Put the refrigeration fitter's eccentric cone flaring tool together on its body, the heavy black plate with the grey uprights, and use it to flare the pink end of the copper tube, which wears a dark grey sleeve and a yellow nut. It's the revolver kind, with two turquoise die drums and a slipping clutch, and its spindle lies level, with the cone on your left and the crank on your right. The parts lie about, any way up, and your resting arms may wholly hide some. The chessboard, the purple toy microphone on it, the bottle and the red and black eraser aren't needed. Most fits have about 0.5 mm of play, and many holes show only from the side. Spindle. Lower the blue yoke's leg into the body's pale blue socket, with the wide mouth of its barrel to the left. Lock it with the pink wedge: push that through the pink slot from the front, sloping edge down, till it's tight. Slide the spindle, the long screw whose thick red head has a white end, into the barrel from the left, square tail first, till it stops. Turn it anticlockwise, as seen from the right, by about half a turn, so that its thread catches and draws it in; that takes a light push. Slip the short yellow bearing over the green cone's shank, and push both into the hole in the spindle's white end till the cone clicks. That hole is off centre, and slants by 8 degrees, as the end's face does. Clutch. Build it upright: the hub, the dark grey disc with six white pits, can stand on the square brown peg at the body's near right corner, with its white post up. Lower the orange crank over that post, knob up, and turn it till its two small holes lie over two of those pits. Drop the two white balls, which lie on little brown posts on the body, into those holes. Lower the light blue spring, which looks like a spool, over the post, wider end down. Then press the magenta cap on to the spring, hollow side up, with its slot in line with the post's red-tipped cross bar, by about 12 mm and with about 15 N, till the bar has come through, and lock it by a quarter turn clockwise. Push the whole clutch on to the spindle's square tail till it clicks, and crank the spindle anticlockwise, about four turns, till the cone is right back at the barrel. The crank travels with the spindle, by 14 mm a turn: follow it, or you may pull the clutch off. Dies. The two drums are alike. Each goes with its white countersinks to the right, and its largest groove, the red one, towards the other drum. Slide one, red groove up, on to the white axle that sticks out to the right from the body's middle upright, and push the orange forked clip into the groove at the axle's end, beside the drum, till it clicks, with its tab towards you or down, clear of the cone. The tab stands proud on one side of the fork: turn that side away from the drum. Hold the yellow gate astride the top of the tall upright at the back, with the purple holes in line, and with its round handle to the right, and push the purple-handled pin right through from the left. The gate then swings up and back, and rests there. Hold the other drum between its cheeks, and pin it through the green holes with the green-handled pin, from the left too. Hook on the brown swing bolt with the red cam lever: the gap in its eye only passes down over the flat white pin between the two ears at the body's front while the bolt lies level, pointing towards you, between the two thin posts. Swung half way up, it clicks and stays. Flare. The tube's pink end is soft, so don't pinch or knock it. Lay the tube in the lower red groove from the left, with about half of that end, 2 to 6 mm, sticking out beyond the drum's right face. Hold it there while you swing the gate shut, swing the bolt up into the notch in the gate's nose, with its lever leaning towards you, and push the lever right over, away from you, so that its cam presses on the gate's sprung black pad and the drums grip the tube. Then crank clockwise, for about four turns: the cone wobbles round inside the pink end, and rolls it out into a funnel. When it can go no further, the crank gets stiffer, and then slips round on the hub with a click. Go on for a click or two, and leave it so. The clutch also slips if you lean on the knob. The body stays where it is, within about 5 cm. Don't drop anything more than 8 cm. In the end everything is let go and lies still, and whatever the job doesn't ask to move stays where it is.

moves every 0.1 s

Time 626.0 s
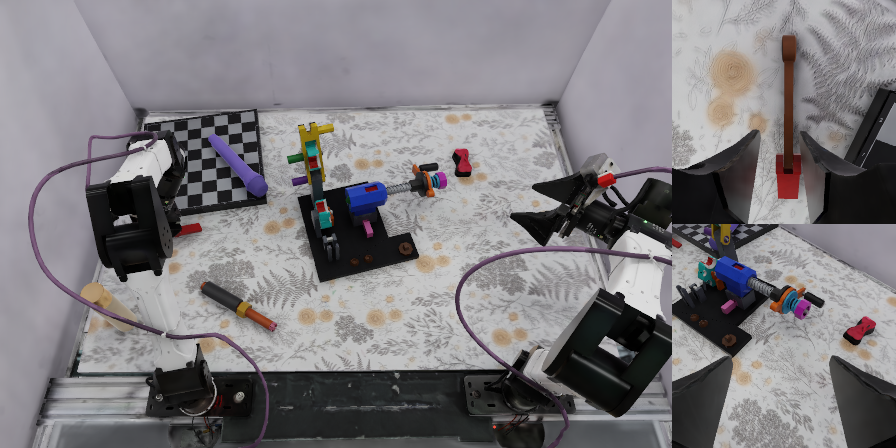C559 R581682369423508563564500577079 L393729377449581469450501587035

L493516504
L492517503
L493514503
L494512503
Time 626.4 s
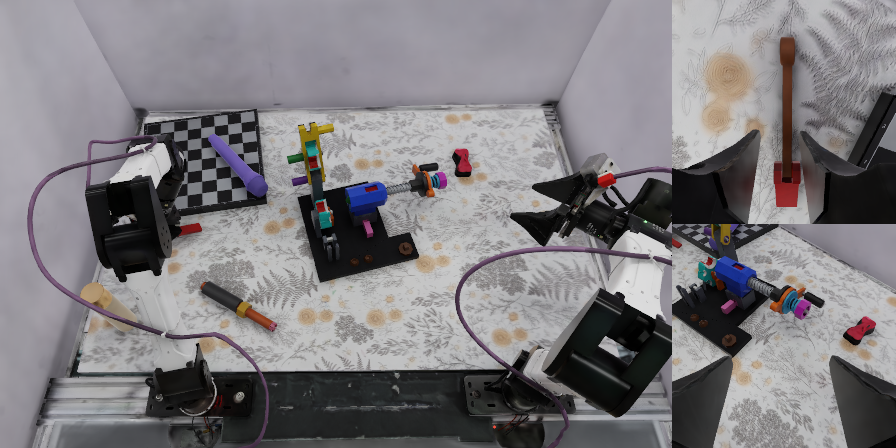C559 R581682369423508563564500577079 L392732377449581470450501587035

L495510504
L496509504
L496509503
L496509503
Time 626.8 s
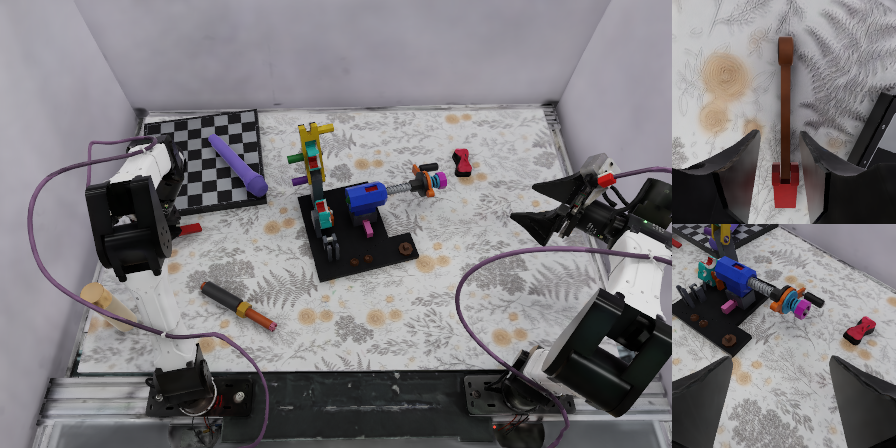C559 R581682369423508563564500577079 L392732377449581470450500587035

L496508502
L497505502
L498502501
hold
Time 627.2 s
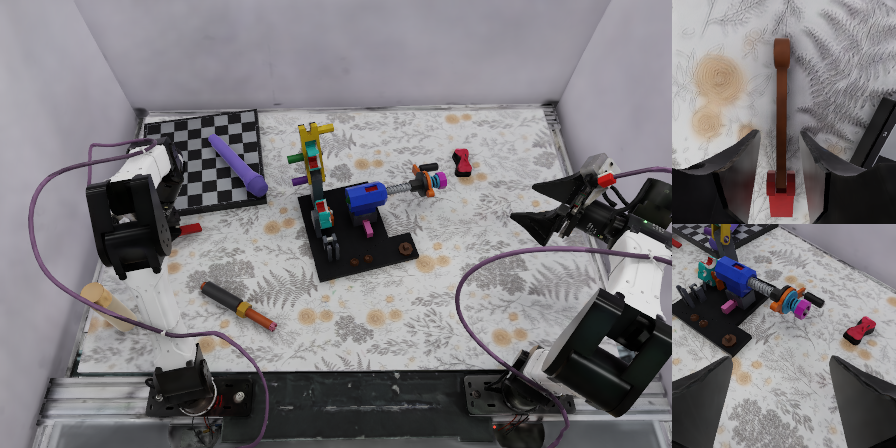C559 R581682369423508563564500577079 L391735377450581470449501586035

hold
hold
hold
L500499500500500501466
